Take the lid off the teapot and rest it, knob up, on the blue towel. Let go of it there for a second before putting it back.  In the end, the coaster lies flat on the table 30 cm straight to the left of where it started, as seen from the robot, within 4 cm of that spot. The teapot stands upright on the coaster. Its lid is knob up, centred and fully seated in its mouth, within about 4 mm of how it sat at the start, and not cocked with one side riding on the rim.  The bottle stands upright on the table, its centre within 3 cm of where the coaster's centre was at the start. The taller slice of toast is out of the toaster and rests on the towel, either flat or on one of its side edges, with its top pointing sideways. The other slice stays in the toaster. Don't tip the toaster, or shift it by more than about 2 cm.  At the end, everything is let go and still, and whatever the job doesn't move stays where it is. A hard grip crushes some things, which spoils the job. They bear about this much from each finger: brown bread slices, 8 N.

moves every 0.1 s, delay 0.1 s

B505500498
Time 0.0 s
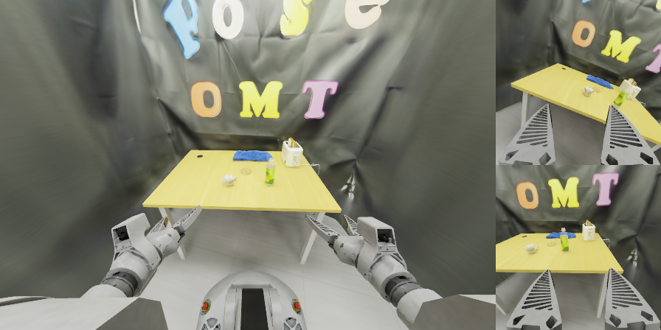C531 R575609338498536593600499503119e557566176 L448606339503532595594466508119e463568175 E500530

B510500499
B515500499
B519500499
B521500499
B522500499
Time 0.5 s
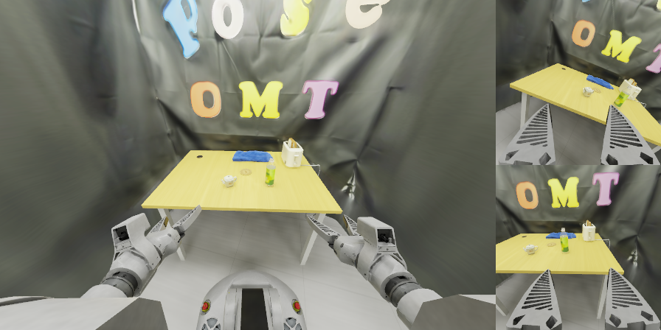C531 R575609338498536593600499502119e557566176 L448606339503532595594466508119e463568176 E500530

B522500499
B522500499
B522500499
B522500499
B522500499
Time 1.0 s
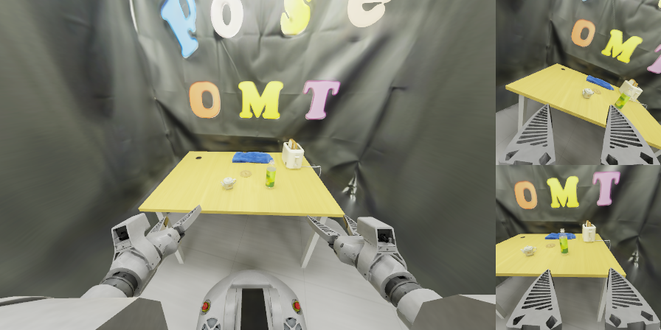C530 R570606336498536593600499502119e552563174 L444603337503532595594466508119e458565174 E500530

B522500499
B522500499
B522500499
B522500499
B522500499
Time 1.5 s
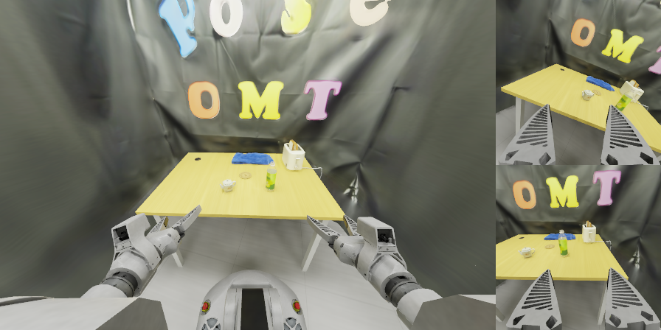C530 R571605336498536593600499502119e553562173 L445602337503532595594466508119e459564173 E500530

B522500499
B522500499
B522499499
B522499498
B522499498
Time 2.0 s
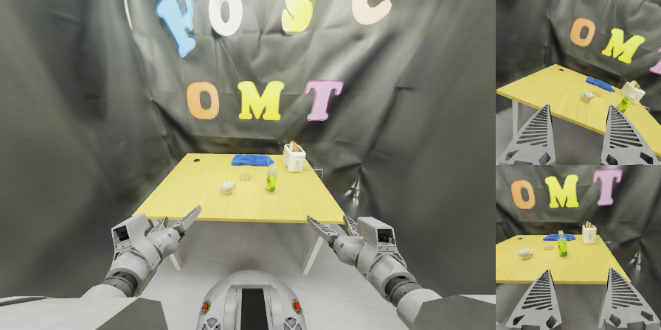C530 R571606336498536593600499502119e552563173 L444603337504532595594466508119e458565173 E500530

B523499499
B523499499
B523499499
B522499499
B522499499
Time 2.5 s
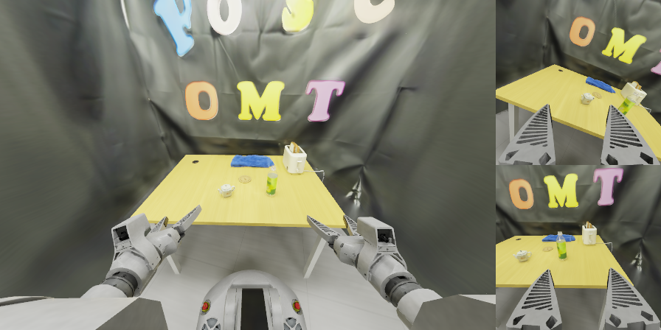C530 R570609336498536593600499503119e552565174 L444606337503532595594466508119e458567173 E500530

B522499499
B522499499
B522499499
B522499499
B522499499
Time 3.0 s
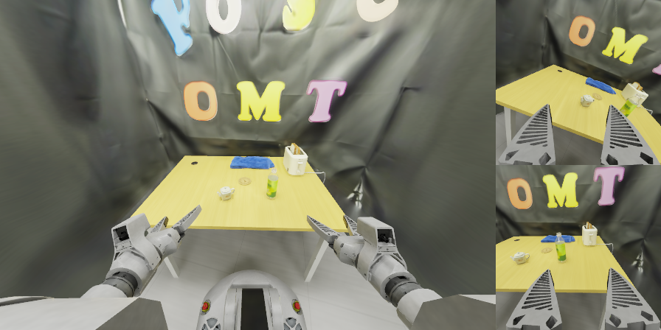C530 R571606336499536593600499502119e551563174 L444603338504532595594466508119e457565174 E500530

B522499499
B522499499
B522498499
B522498499
B522498499
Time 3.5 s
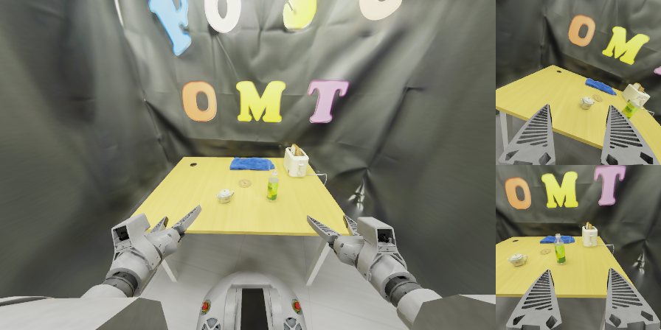C530 R571606335500536593600499501119e550562173 L444603338505532594594466507119e456564174 E500530

B522498499
B522499499
B522499499
B522499499
B522499499
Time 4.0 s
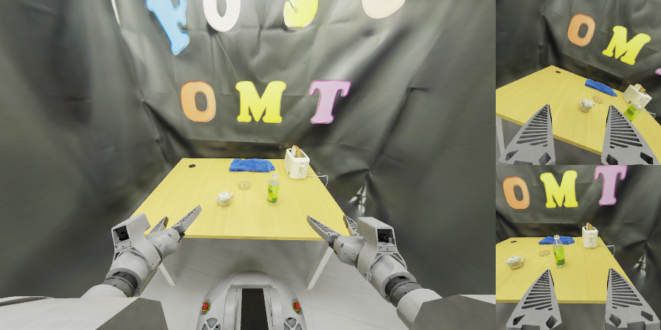C531 R571607336498536593600499502119e554563174 L445603337503532595594466508119e459565173 E500530

B523499498
B523498498
B523498499
B522498499
B522498499
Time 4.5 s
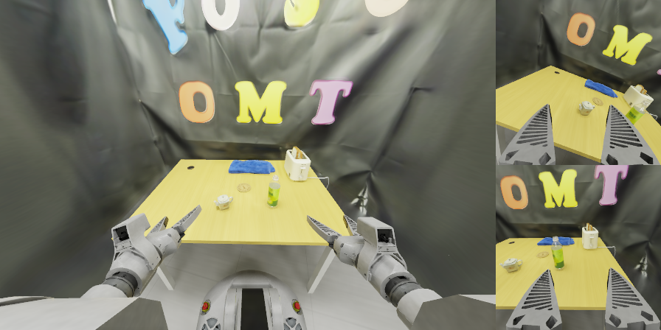C530 R570605338498536593600499502119e552562175 L444602339503532595594466508119e458564175 E500530

B522499499
B522499499
B522499499
B522499499
B522498499
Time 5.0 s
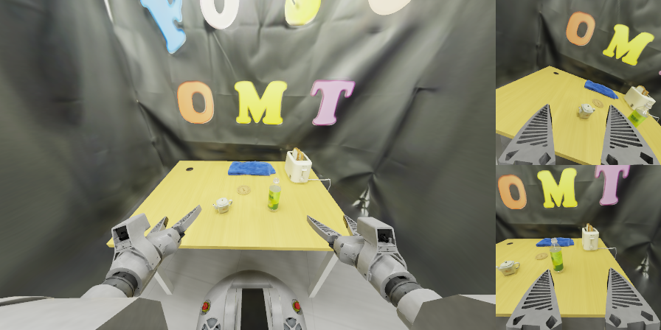C530 R571605337499536593600499502119e552562175 L444602339504532595594466508119e457564175 E500530

B522498499
B522498499
B522498498
B522499499
B522499499
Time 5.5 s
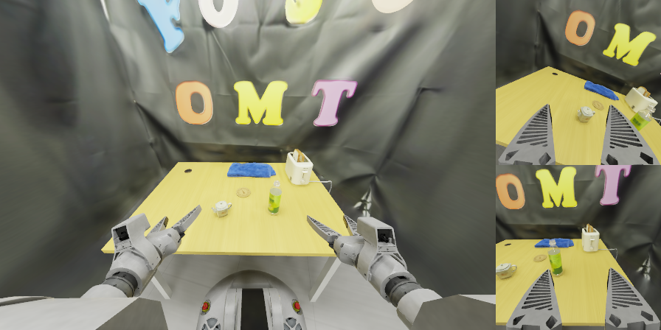C530 R570605335499536593600499502119e551562173 L444602337504532595594466508119e457564173 E500530

B522499499
B522499499
B522498499
B523498499
B523498499
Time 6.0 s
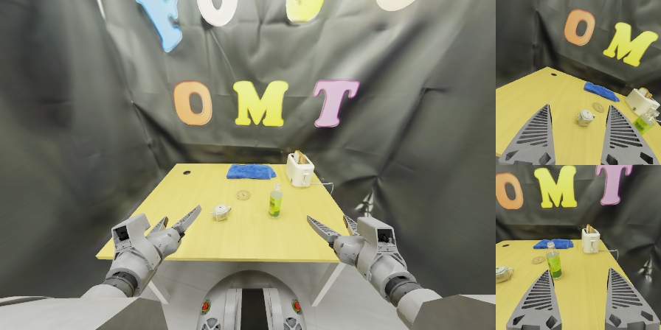C530 R573604337498536593600499503119e555561174 L446601337503532595594466509119e461563174 E500530

B523498499
B522499498
B522499498
B522499499
B522499499
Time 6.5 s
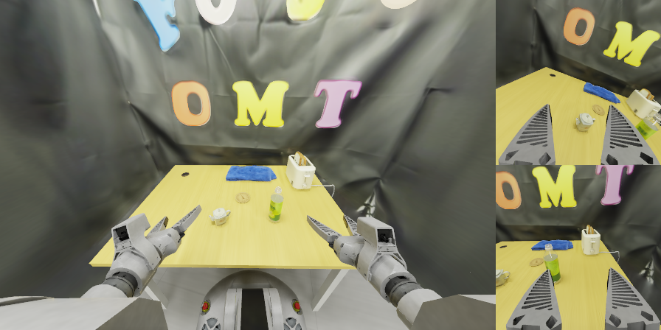C530 R569606341498536593600499502119e551563179 L443603343504532595594466508119e456565179 E500530

B522498499
B522498499
B522498499
B522498499
B522499499
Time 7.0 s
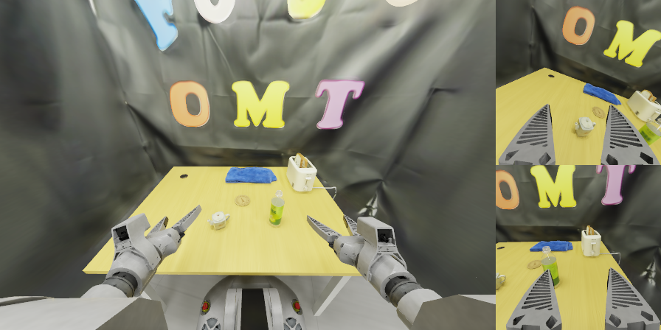C530 R570605336498536593600499502119e552562174 L444602337503532595594466508119e457564174 E500530

B522499499
B522499499
B523499499
B523498499
B523498499
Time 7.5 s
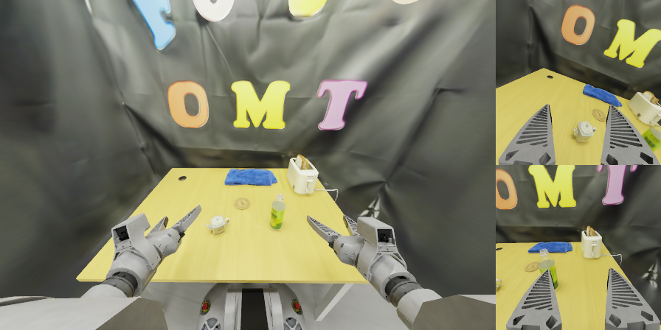C529 R575602337498536593600499502119e557559175 L448599338503532595594466508119e463561175 E500530

B522498499
B522498499
B522499499
B522499498
B522499498
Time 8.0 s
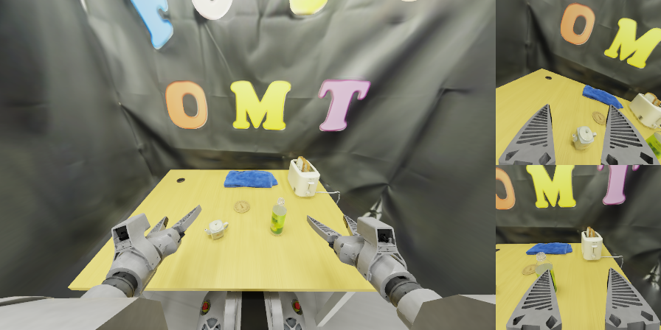C530 R570605339499536593600499501119e551562177 L444602341504532595594466508119e456564177 E500530

B522499499
B522498499
B522498499
B522498499
B522498499
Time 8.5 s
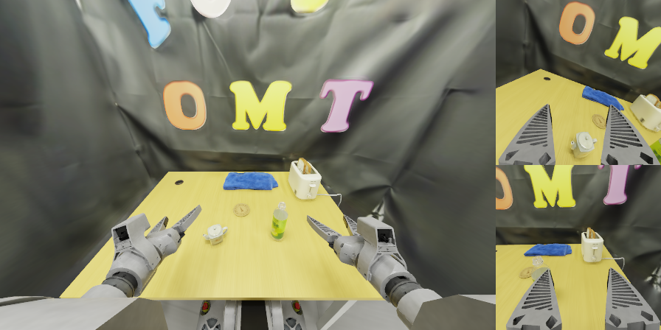C530 R572604334496536593600499504119e557561171 L445601333502532595594466510119e462563169 E500530

B522499499
B522499499
B523499499
B523499499
B518498499
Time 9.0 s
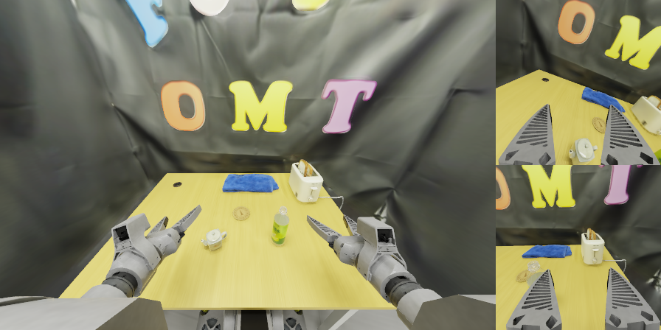C530 R571604337498536593600499502119e553561175 L445601338503532595594466508119e459563175 E500530

B512498499
B507498499
hold
hold
hold
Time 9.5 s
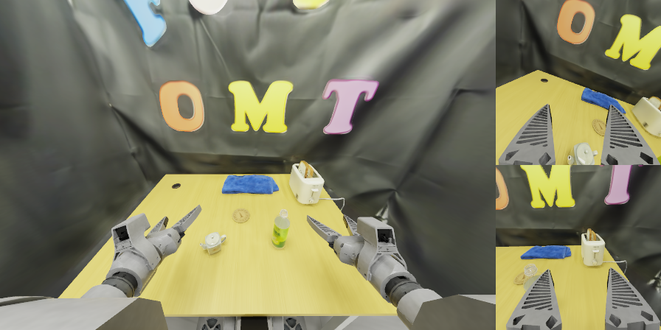C531 R574608335498536593600499503119e557565172 L448605336503532595594466509119e461566172 E500530

hold
L508513496497504504492
L516525493494507509492
L515522493494506507500e465497497
L515522492494506507489e461497498
L520528491493508509489
L518527492493507508495
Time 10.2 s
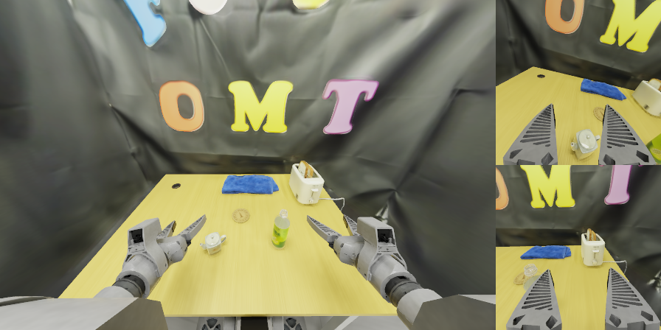C531 R574608335498536593600499503119e557565172 L454614333507541591598478502102e450566171 E500530

L516525492494507508481
L515524493494507508481
L514523493494507507492
L509515496496504505500
L508512497497503505500
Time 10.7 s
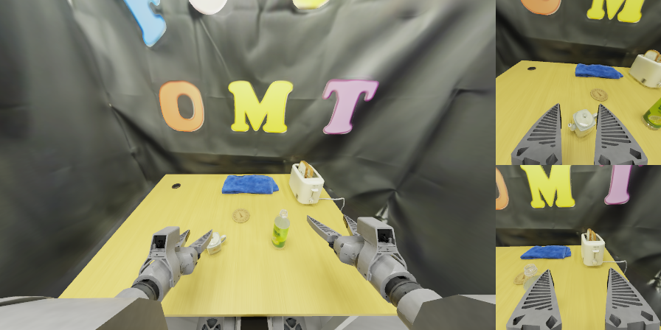C531 R574608335498536593600499503119e557565172 L461625329511551585599490493079e441569174 E500530

L507512497497503504500
L506512497497503504500
L504510497498503503500
L504508498499502503500
L503506498499502502500
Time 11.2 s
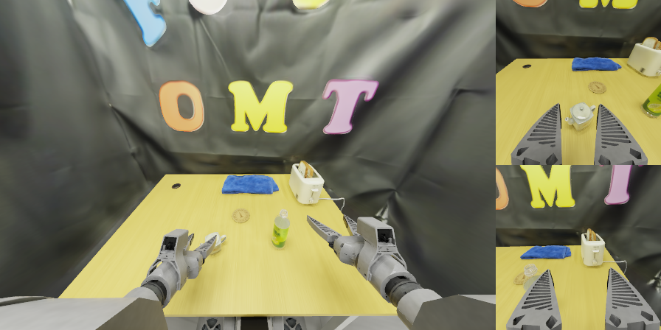C531 R574608335498536593600499503119e557565172 L464630328512555582599496488079e437571177 E500530

L503505499498502502500
L503506498498501502500
L503504499499501502500
L502504499
L500503500
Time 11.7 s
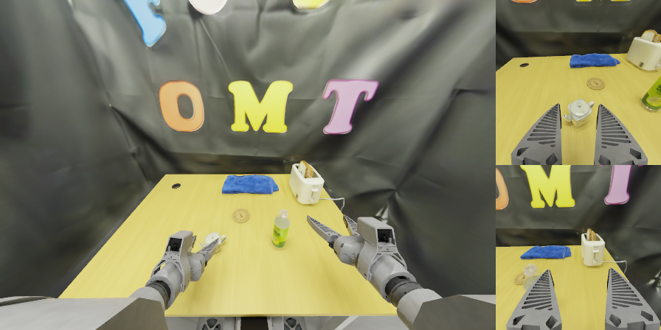C531 R574608335498536593600499503119e557565172 L466632327512558581599498486079e436573178 E500530

hold
hold
hold
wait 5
L501507507500501500486
L502513514500501500486
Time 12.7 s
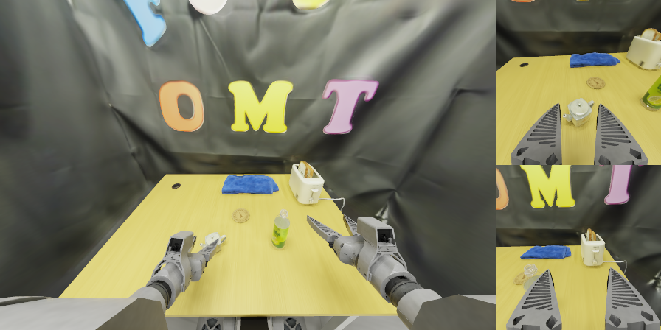C531 R574608335498536593600499503119e557565172 L466633328512558580599499486075e435574179 E500530

L504514517500500500474
L505512516500500500482
L502510515501500500493
L501506510
L502504508501500500485
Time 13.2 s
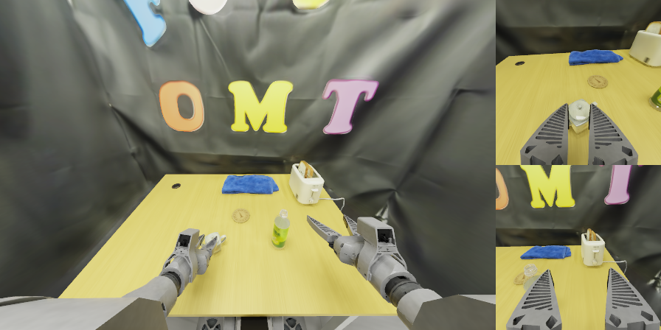C531 R574608335498536593600499503119e557565172 L466640334512558580599500485045e436582186 E500530

L502503508500500499485
L502503508500500499493
L503503506
L504503504
L504504504
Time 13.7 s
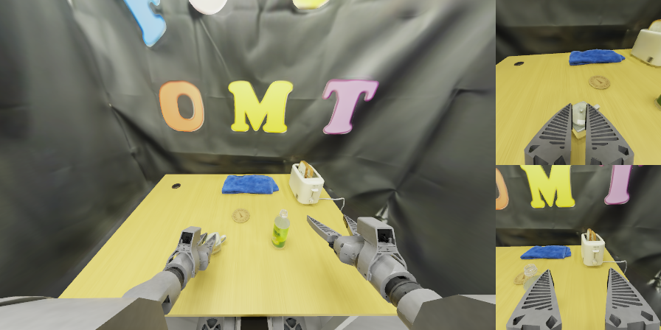C531 R574608335498536593600499503119e557565172 L466642337512558580599500485029e436585189 E500530

L504504504
L505502504
L505500502
L504500500
L504500499
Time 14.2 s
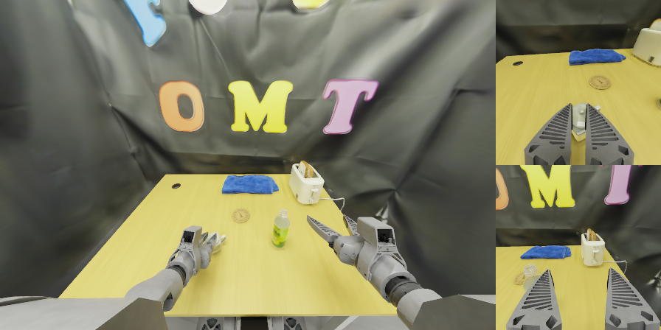C531 R574608335498536593600499503119e557565172 L466643339512558580599500485029e436587191 E500530

L504500499
L504500500
L503500500
L502500500
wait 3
L500500500500500500478
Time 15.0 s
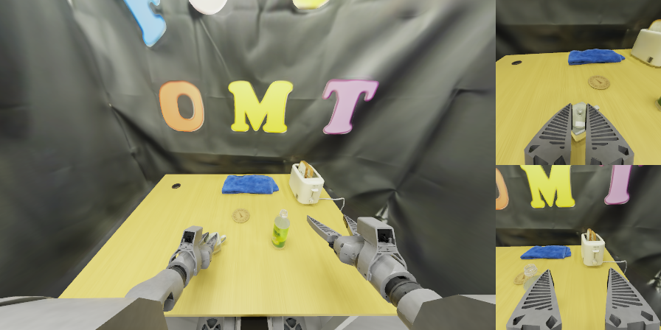C531 R574608335498536593600499503119e557565172 L467644339512558580599499485029e436587191 E500530

L500500500500500501478
L500500500500500501493
L498500500
L497500500
L498500500
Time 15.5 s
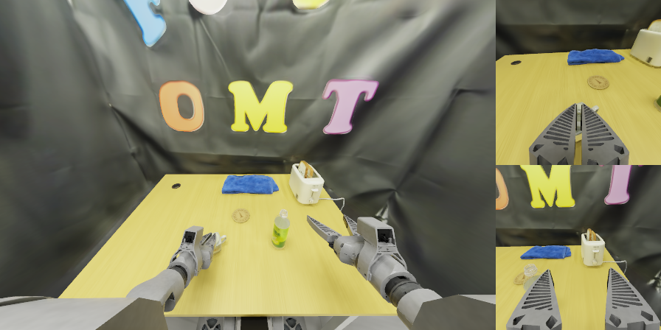C531 R574608335498536593600499503119e557565172 L468644339513558580599499485009e436587191 E500530

L498492500
L499485500
L501480501
L501479501
L500486501
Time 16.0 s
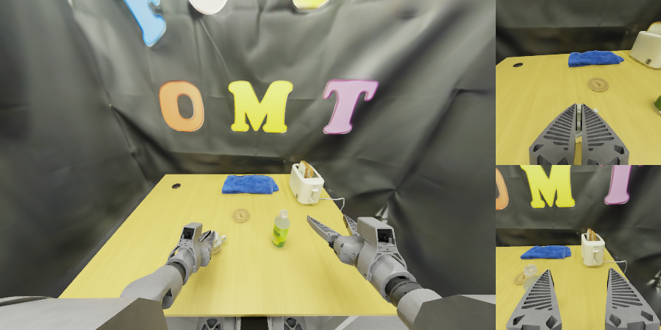C531 R574608335498536593600499503119e557565172 L467638339512559580599500485009e436587191 E500530

L500494501
hold
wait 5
L503501515
L505501530
L504501533501501500500
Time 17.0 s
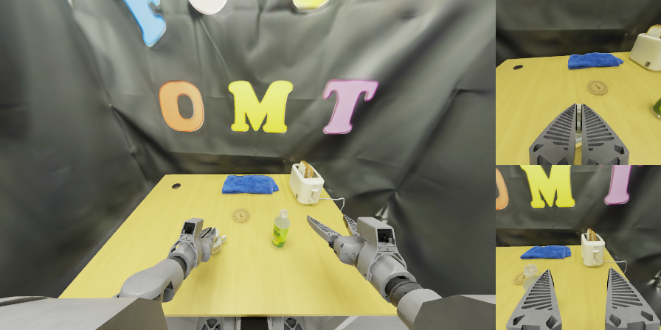C531 R574608335498536593600499503119e557565172 L468636342512559580599500485009e437591196 E500530

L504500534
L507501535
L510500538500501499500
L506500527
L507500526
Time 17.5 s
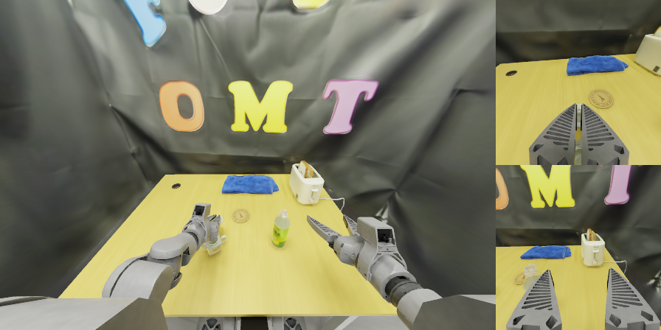C531 R574608335498536593600499503119e557565172 L470637359512558580599501485007e438602215 E500530

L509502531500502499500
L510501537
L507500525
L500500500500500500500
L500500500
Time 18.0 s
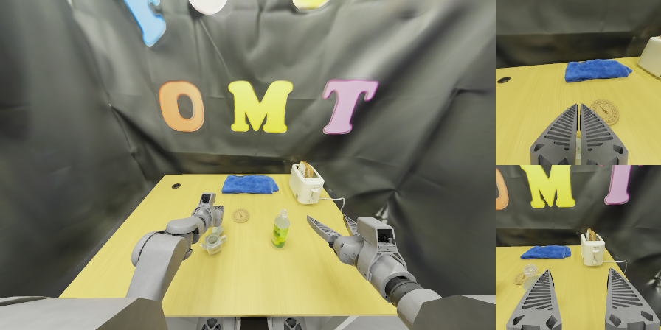C531 R574608335498536593600499503119e557565172 L471637371513558581599501484005e440606229 E500530

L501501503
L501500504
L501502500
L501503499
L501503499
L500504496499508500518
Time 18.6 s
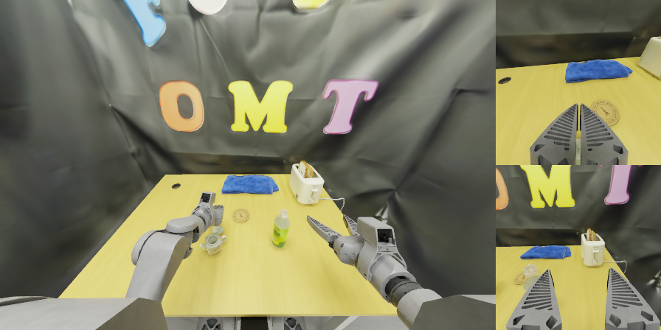C531 R574608335498536593600499503119e557565172 L471637372513558581599501484005e438605230 E500530

L499505492498516501518
L496505491498520503510
L496504492498521503500
L495504493498520503519
L496504493497520503519
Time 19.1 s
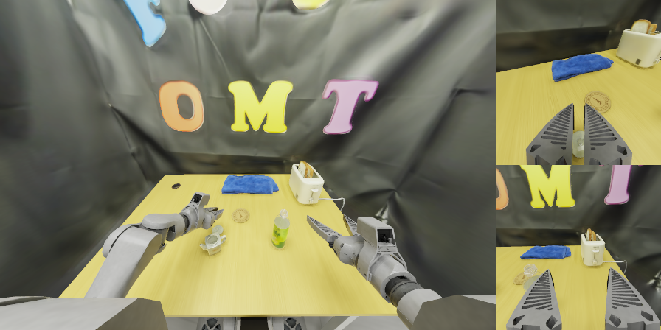C531 R574608335498536593600499503119e557565172 L470639368534561572590501456025e419598232 E500530

L496504492497520503510
L494503493498520503500
L494504493498520503519
L494503493498519503519
L493502494498519503510
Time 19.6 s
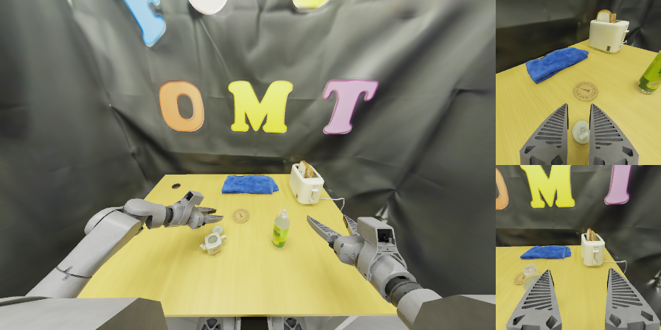C531 R574608335498536593600499503119e557565172 L468641364554566553569501428051e400584239 E500530

L494503493498520502500
L493502495498518502519
L494501497499515502519
L495499498499512502511
L495499498499511501500
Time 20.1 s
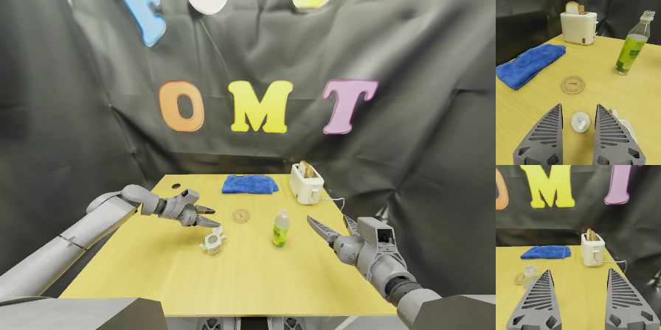C531 R574608335498536593600499503119e557565172 L466643360565569531544500410073e392573251 E500530

L495499498499512501500e492479522
L495499498500512502500e492476523
L493496501500509502500
L495496502500504501500
L498497503
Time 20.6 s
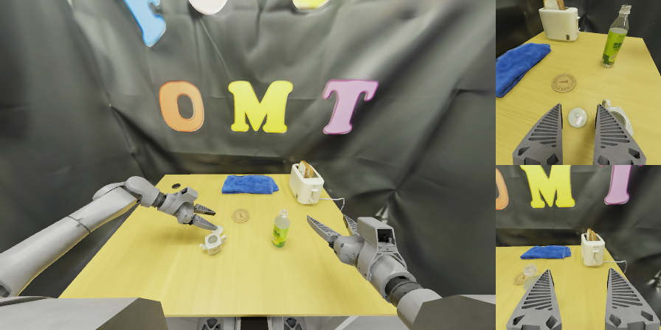C531 R574608335498536593600499503119e557565172 L465644358568571518527498404074e390565260 E500530

hold
hold
hold
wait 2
L502507500500500500477
L504515501500500500477
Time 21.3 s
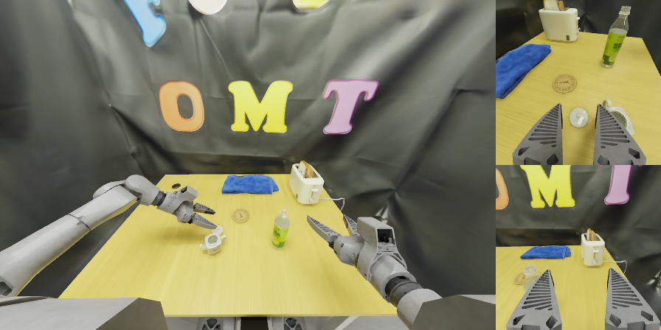C531 R574608335498536593600499503119e557565172 L465644358568571517527498404067e390565261 E500530

L505520503501499500463
L505519504501499500476e501500506
L504514502500500500490e499495506
L499508504
L500508504
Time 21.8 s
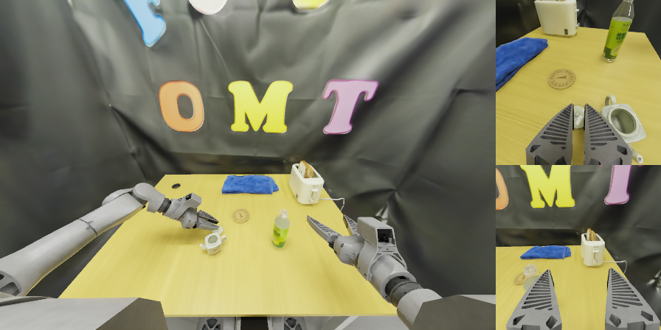C531 R574608335498536593600499503119e557565172 L467652358568572517527498404023e391566263 E500530

L501509502
L500508502
L500507502e499496503
L500506502e498495503
L498503504
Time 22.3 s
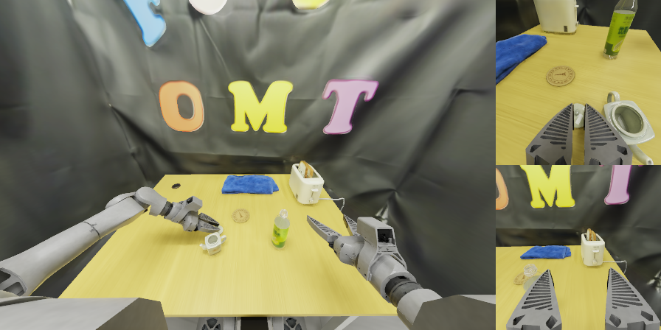C531 R574608335498536593600499503119e557565172 L467657358568572517526498404023e391567264 E500530

L500503503
L501504502
L501503501
L501501502
L500501501
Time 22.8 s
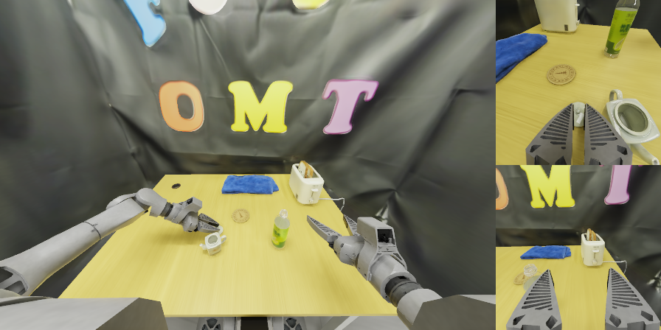C531 R574608335498536593600499503119e557565172 L467658359568571517527498404023e392567265 E500530

hold
hold
L500501501501499500484
L500501501500499500484
L501500499500500500495
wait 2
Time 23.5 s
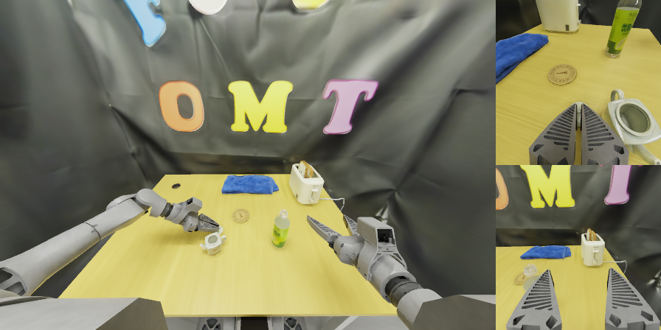C531 R574608335498536593600499503119e557565172 L467659359568571519527499404009e392567264 E500530

hold
L500493502
L500486504
L501480505
L502478506
L501486504
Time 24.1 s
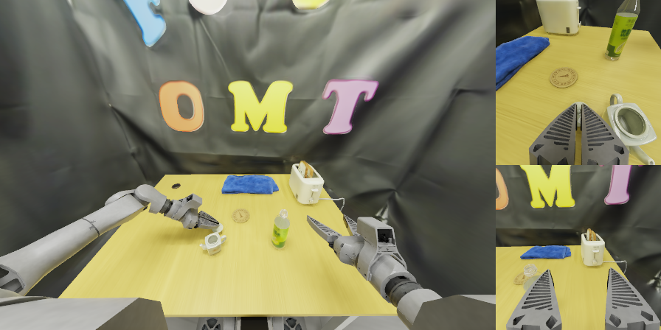C531 R574608335498536593600499503119e557565172 L467654360567572518527499404009e391565265 E500530

L501493502
L501497500
L501497500
L502497500
L502497500
hold
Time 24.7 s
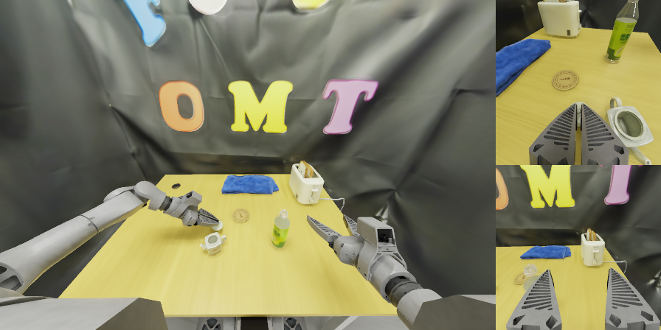C531 R574608335498536593600499503119e557565172 L467651361567572519527499404009e391564265 E500530

hold
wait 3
L503498515500496500500
L506496530500491500500
L507496531500490500500
L507496532501490500500
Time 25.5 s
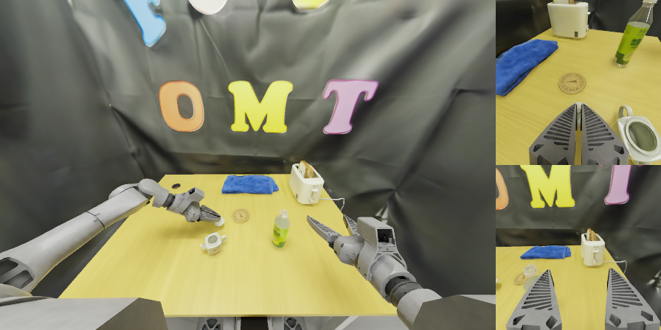C531 R574608335498536593600499503119e557565172 L468650368566571523535498406009e392566267 E500530

L508496535501489500500
L509495537500489500500
L506496526500492500500
L505496528501492500500
L505497533501489501500
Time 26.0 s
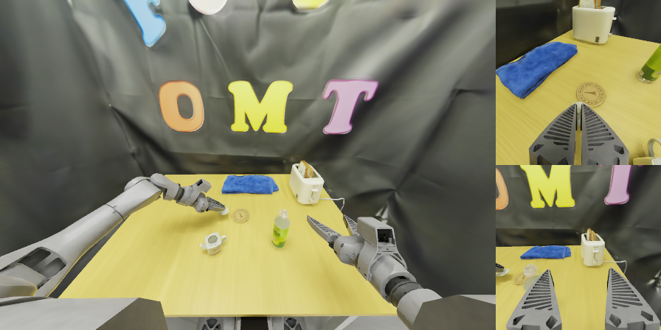C531 R574608335498536593600499503119e557565172 L472648382562571534550498413009e397570273 E500530

L507495538501488501500
L506496525500492500500
L506496526500492500500
L505497533500489501500
L508495538501488500500
